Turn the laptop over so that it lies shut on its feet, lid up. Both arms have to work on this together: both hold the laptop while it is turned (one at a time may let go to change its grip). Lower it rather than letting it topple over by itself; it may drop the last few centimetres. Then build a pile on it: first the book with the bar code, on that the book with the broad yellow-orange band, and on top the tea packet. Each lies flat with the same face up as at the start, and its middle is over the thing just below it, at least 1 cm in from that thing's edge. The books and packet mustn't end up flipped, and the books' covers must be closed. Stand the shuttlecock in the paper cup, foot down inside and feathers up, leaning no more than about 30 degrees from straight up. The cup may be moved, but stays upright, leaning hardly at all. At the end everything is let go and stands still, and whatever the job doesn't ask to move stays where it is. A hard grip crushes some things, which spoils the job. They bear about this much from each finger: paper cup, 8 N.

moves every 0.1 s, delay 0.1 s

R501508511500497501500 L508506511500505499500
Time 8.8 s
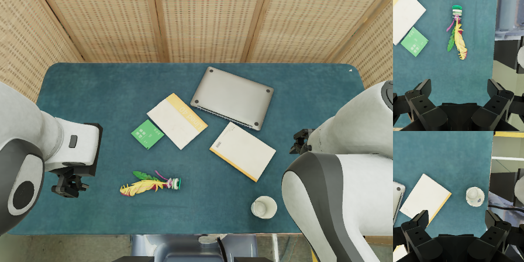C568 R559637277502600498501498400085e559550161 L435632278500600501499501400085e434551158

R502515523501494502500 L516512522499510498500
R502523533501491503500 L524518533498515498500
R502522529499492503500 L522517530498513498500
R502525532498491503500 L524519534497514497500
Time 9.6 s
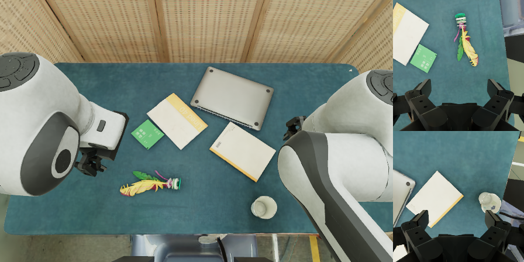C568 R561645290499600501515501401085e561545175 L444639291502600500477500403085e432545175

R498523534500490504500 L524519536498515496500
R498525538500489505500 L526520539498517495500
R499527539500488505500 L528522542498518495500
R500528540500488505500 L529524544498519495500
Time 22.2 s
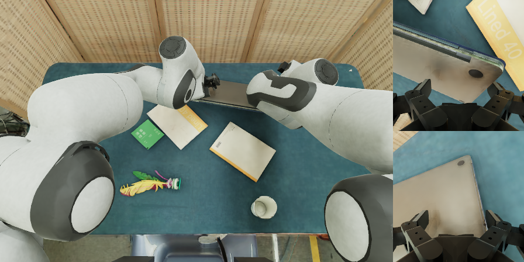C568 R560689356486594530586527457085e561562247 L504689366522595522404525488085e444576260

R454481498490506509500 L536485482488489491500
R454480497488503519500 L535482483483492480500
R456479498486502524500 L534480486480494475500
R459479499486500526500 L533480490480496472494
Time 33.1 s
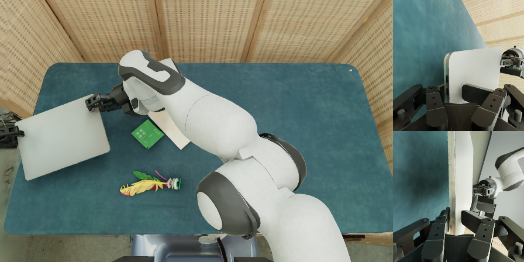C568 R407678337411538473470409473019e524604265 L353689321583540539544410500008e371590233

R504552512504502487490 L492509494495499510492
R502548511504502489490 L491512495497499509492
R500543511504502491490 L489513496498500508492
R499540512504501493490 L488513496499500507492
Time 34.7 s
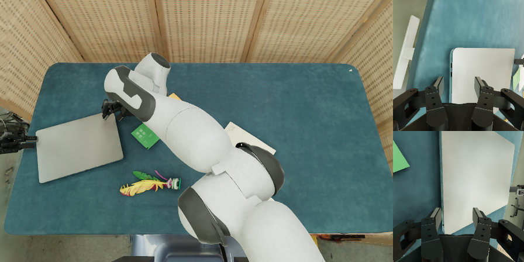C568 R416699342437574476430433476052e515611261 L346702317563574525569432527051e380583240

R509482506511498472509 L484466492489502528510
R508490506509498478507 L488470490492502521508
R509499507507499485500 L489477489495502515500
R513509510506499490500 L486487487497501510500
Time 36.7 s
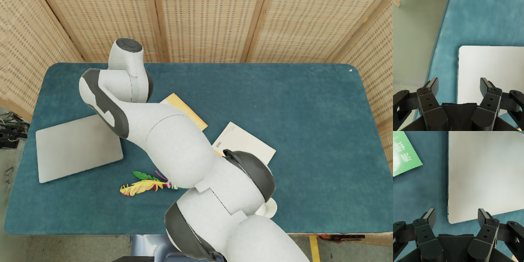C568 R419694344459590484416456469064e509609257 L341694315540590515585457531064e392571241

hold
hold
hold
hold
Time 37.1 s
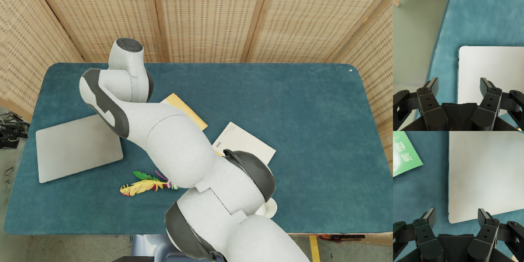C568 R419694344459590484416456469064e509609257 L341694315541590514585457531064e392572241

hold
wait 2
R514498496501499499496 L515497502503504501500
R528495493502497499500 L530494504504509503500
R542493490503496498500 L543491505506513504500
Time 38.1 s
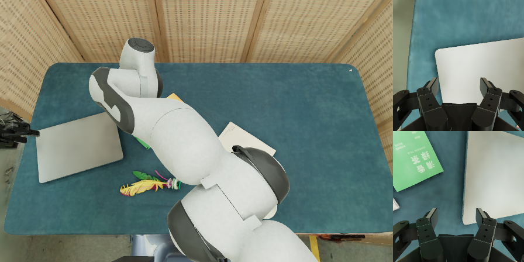C568 R429694344461591485416458466056e512598256 L352693319542590514589457516064e396569241

R554491475503495498500 L553494499506516508505
R557491473504495497500 L554495499506517508505
R557492472504495497500 L553495498506517508500
R557493471504494497492 L552495497506517509500
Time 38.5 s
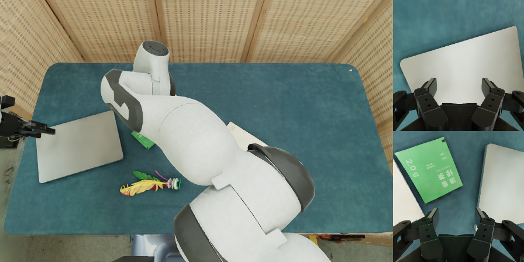C568 R442693340463592487416461462054e516587252 L366692322540591513592460499069e402564240

R556493470504494498492 L551495496505517509500
R555494471504494498494 L550496496505517509500
R555494471504495498495 L550496496505518509500
R555493471504495497495 L549496496506518509500
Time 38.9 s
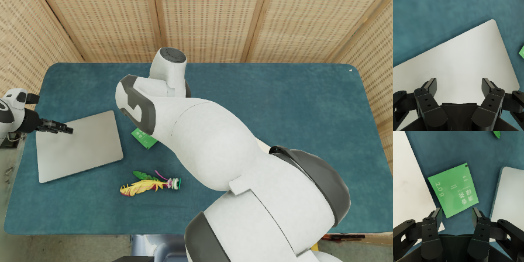C568 R455693335466593488417464458045e521577248 L381692325538592511592465482069e408561239

R553493472504495497500 L548496495505518509500
R553493473504494497500 L547496495505518509506
R553493473504494497500 L547496495505518509506
R552494474504494497500 L546496495506518509500
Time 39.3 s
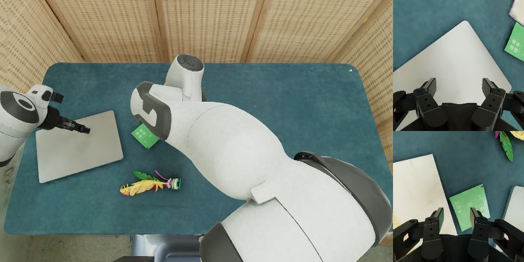C568 R469693329468594489418467454041e526569244 L396692327535593510589470464072e413558238

R552494475504494498492 L546496495506518509500
R552494475504494498492 L546496495506519508500
R550494476504494498494 L544496495505518508500
R550494475504494497495 L544496495505519508500
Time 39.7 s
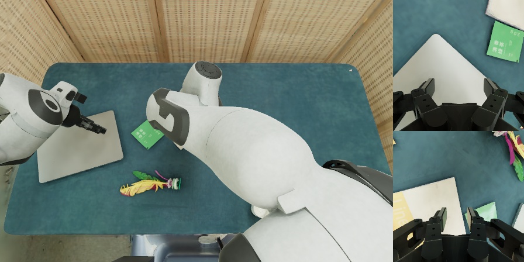C568 R482693324471595490419470450033e531563241 L410692328533594508582476448074e418557238

R550494475504494497495 L544497496505519509500
R547494476504494497500 L543497496505518508500
R548494476504494497500 L544497496506519508505
R548494477504494497500 L544497496506519508505
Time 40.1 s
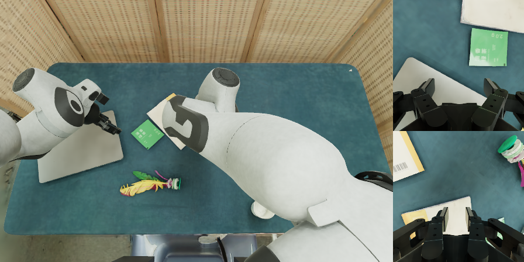C568 R494692320474596491420473446028e535559237 L424691330530595506572482433075e422556238

R546494478504495498500 L541497496506518508500
R547494478504494498492 L542497496505519507500
R547495478504494498492 L543497496505519507500
R545495479504494498494 L541497496505519507500
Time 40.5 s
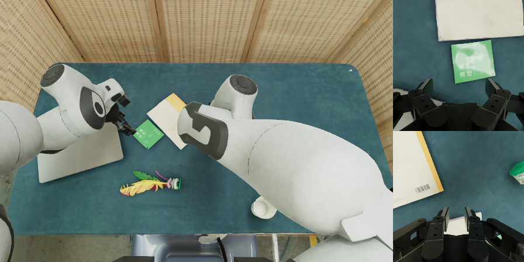C568 R506692315477597493422477442022e540555233 L438691331526596504559487420079e426556239

R545495479504494497500 L542497497506519507500
R545495478504494497500 L543497498506520506500
R542495479504494498500 L540498499505518506500
R542495479504494498491 L542499500505519506506
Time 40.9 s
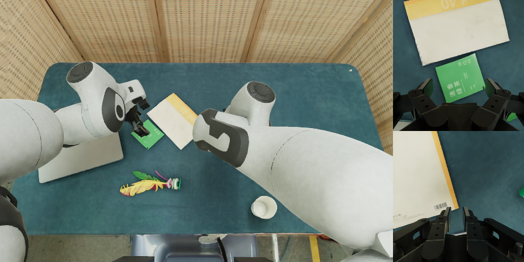C568 R519692311480598494424481438019e544552230 L452691331523597502543492410079e430556239

R543495480504494498491 L543499502505520506506
R540496481503494498494 L541500504505518505500
R541497481503494498500 L544503505505519504500
R541499481504494497500 L545505505504520504500
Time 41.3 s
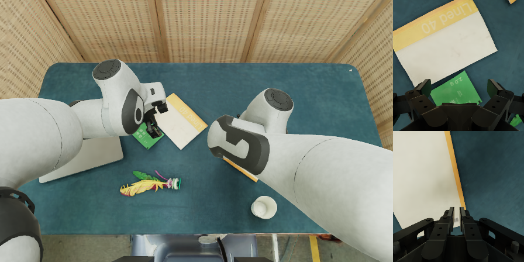C568 R530692308482598496426484434010e548550227 L464690331519598501526496404085e434556240

R538500482504494497500 L541507505504519504500
R538502481503494497500 L543509505503520504500
R538503481503494498500 L544511504503521504500
R534503484503494498500 L540510504503519503500
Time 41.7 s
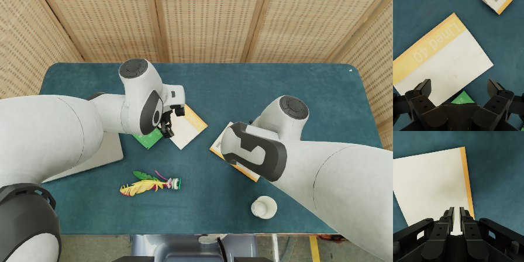C568 R540693304485599497429487431010e551549225 L477691332516599501508500400085e438558243

R535504484503494498500 L542513503502520503500
R536505484504494497500 L543514503502521504500e521515515
R532505485503494497500 L538514503502519504500e520514514
R532507485503494497500 L540515503502520504500
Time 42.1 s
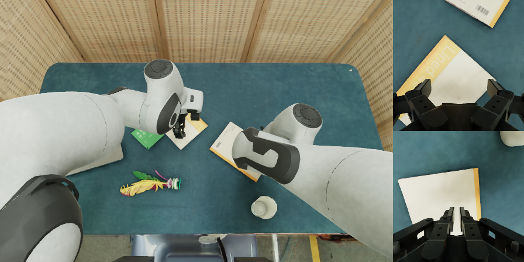C568 R550696302488599499431491428010e554548225 L489694332514599500489501401085e442562247

R533508485503494497500 L541517503502521504500
R528507487503494498500 L533515504501519504500
R528508488503494498500 L532515505501519504500
R526508489502495497500 L530514505502518504500
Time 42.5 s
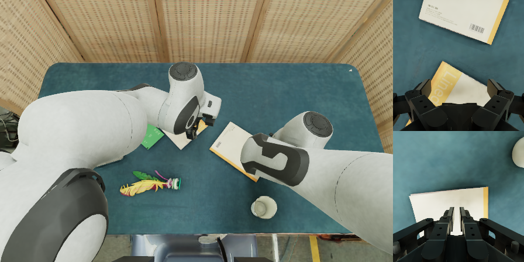C568 R558698299490600501435494425010e555548225 L501698332511599498470501405085e447566251

R524508490502495497500 L529513505502517503500
R519508491502496498500 L524511504502514503500
R517507492501496498500 L521509503501513503500
R515507493501497498500 L517507503501512503500
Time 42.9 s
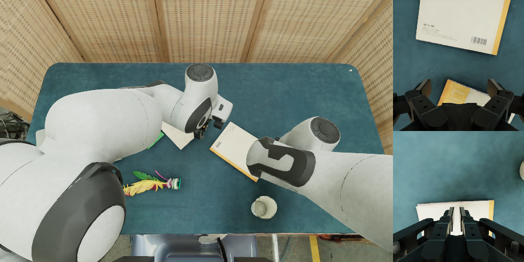C568 R563699297492600502437497422010e556549225 L509702333509600497457501410085e450571255

R513506494501497498500 L515506503501511502500
R512506494501497498500 L514505502501510502500
R511505494501497498500 L513505502501509502500
R512505494501497498500 L513505501502508502500
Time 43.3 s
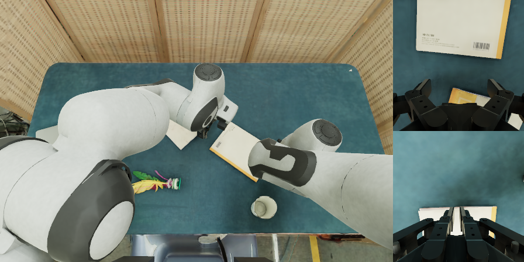C568 R565700297493600502439498421010e556549226 L512703333507600496449500414085e452573256

R512505494501497498500 L514504501502508502500
R512505493501498498500 L513504500501508502500
R510504494 L510503500501506501500
R509504494 L508501500501504501500
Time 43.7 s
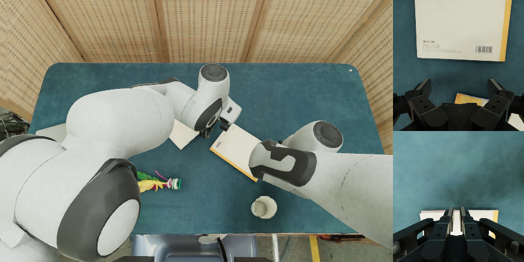C568 R567701297494600503440499420010e556549226 L515704334506600495444500417085e454575257

R507503495 L505501500501503501500
R507503495 L504500499501503501500
R507503495 L504500499501503501500
R507503495 L504500499502502501500
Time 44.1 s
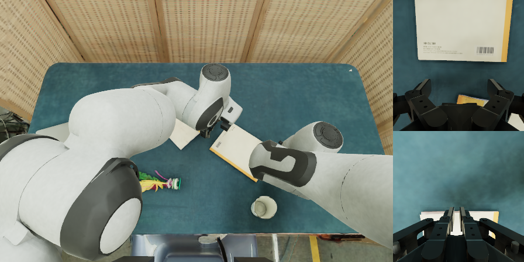C568 R567701296495600503440499420010e556549226 L515705334506600495443500418085e454576258

R506503495 L504500499
R504502497 L504500499
R502501499 L502500500
hold
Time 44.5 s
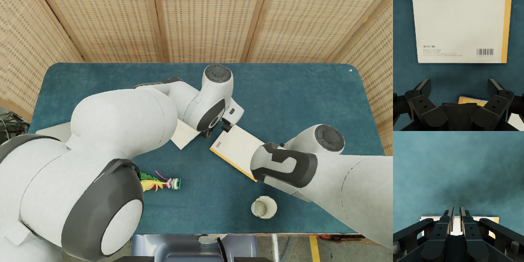C568 R569702295496600503441500419010e556549227 L516705333505600496440500420085e455576258

hold
hold
R497504498 L500505498
R495508496 L500511494
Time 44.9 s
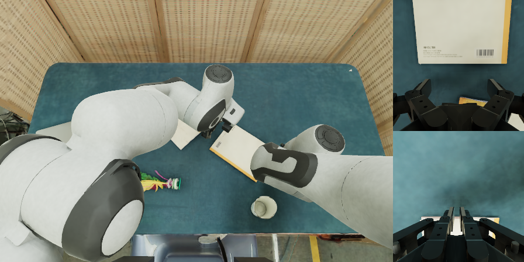C568 R569702295496600503441500419010e556549227 L517705333505600496440500420085e455576258

R495512496 L500514494
R495514497 L500516493
R496513498 L500514494
R497511500 L501511495
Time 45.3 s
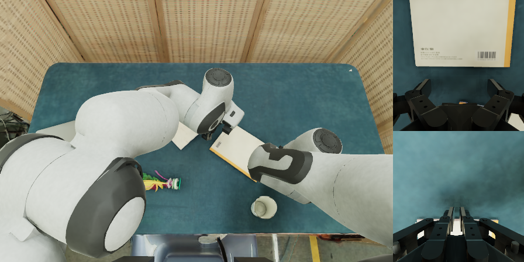C568 R568704294495600504440500420010e556550229 L517708333506600496441500419085e455577258

R498508502 L501509495
R498507503 L501507496
R497506505 L500506496
R497505505 L500506497
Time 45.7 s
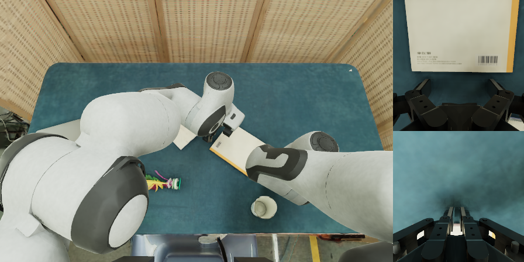C568 R568707293496600503441500420010e555551231 L518710332506600496441500419085e456578259

R497505506 L500506497
R497505506 L500506497
R497506506 L500506497
R497507506 L501507496
